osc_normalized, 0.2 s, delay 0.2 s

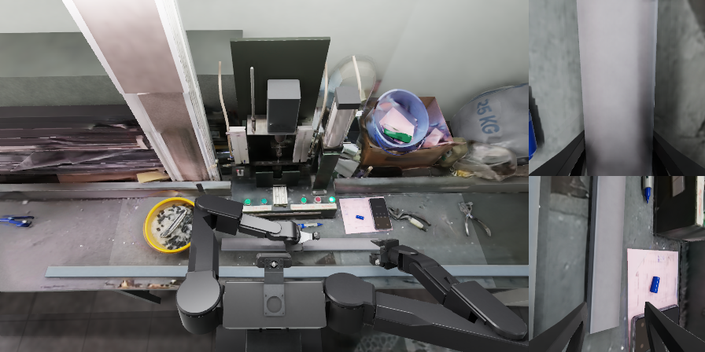R 226 -404 101, 49 43 -76, 83 5 56, 49. L 267 -115 14, 0 -27 -96, -100 1 0, 49. Camera -89 24 1266, 48 0 -88, -1 -100 0

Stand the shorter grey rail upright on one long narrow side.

[-0.021, 0.324, 0.038, 0.083, -0.281, 0.051, 0.00, 0.006, -0.003, 0.073, -0.002, 0.016, 0.001, 0.84]
